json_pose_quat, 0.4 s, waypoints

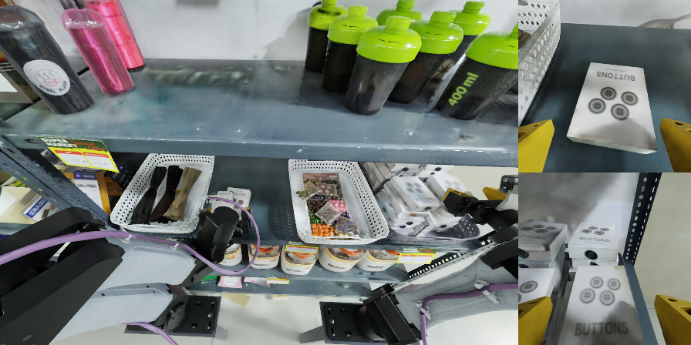R 283 -530 160, 98 1 -19, 3 -100 7, 88. L 266 131 45, 89 -3 -46, 0 -100 7, 93. Camera -57 27 584, 67 2 -74, 4 -100 0
{"right": {"position": [0.283, -0.530, 0.160], "rotation": [0.019, 0.771, 0.033, 0.636], "gripper": 0.088}, "left": {"position": [0.266, 0.131, 0.045], "rotation": [0.032, 0.854, 0.020, 0.519], "gripper": 0.093}}

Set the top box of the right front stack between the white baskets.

{"left": {"position": [0.266, 0.128, 0.047], "rotation": [0.041, 0.852, 0.015, 0.522]}}
